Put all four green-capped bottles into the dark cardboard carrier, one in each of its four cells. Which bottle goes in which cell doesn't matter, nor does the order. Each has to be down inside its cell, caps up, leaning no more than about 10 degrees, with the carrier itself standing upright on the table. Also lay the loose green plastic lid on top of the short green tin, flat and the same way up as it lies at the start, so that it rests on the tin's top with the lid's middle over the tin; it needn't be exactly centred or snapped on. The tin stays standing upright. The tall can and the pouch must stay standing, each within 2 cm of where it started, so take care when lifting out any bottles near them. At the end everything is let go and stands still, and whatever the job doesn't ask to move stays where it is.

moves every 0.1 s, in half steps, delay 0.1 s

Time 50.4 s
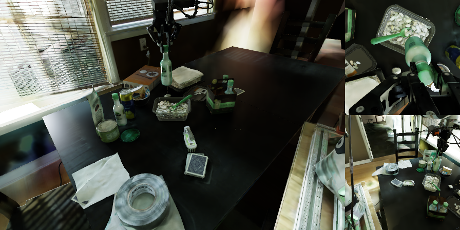C537 R494557430501600500406501465025e576463347

R705480493499532502490
R702480494499530502490
R692482494500528500490
R681484494500526500490
R656492491503520499490
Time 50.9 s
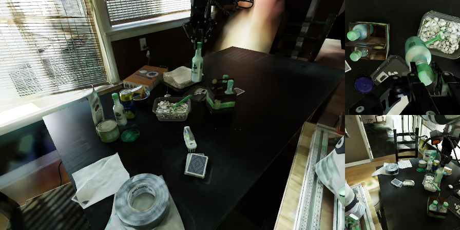C537 R524557435500600499402499482025e590455342

R636498489503516499490
R605502485503512499490
R582502483503508499490
R555496481
R539490479
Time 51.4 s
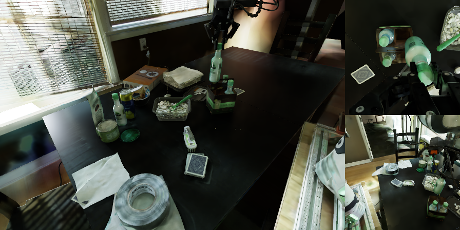C537 R543559437499600499400499492025e598453339

R528486479
R525484480
R525484480
R525484480
R523484481
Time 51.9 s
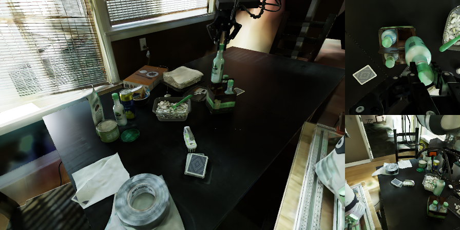C537 R545560436499600499400499492025e600452337

R516486487
R510490491
R503494497
hold
R499502502
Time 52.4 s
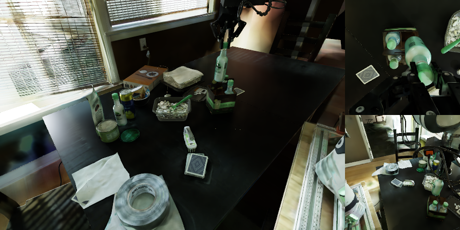C537 R547557434499600500400499491025e603451335

R499504504
R497504503
R497504503
R497504503
R497504503
R497502503
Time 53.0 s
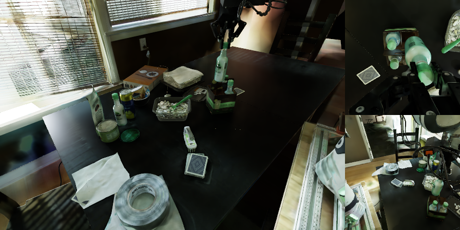C537 R547558434499600500400499492025e603451335

R497500503
R497498503
R496496505
R497496503
hold
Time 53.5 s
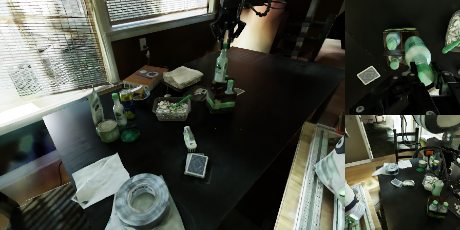C537 R547558434500600500400500492025e602451335

hold
hold
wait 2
R502506501
R504512501500498500490
R506516502
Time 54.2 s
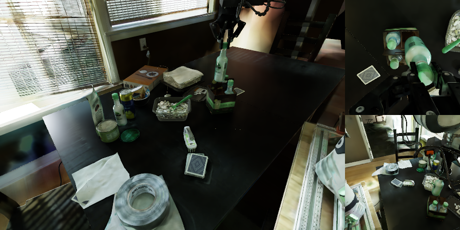C537 R547558434500600500400500492025e602451336

R507520503500496500490
R509522504
R509520506501494503490
R510520508501494503490
R509522510503494503490
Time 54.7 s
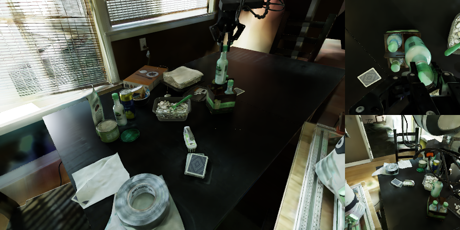C537 R547561434502600498400501492025e601452337

R508524512503494503490
R507526514505494504490
R509526516504496506490
R509526516504496506490
R509526514502496505490
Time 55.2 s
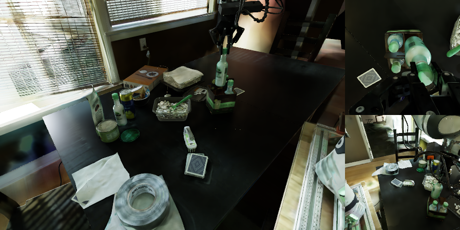C537 R548564435503600498400503491025e599452338

R506522511502496505490
R505522509503496508490
R503522508503496508490
R504524506503496508490
R503528503503498508490
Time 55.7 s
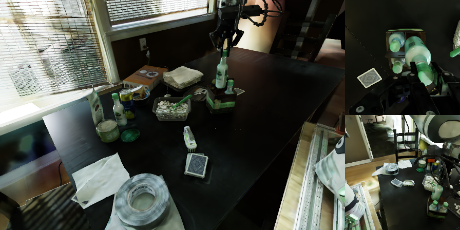C537 R548567436503600499401503490025e598453340

R503528503503498508490
R503528503502498507490
R503528503502498507490
R501528503503498510490
R501528503503498510490
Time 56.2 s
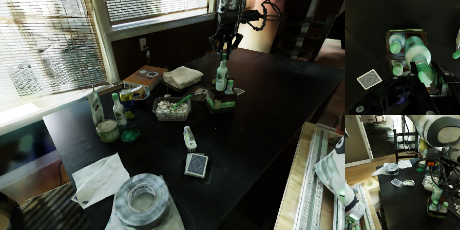C537 R548571436504600499401504490025e596454341

R501528503503498510490
R504528501503498510490
R503526503503496510490
R504526501503496508490
R503526503503498508490
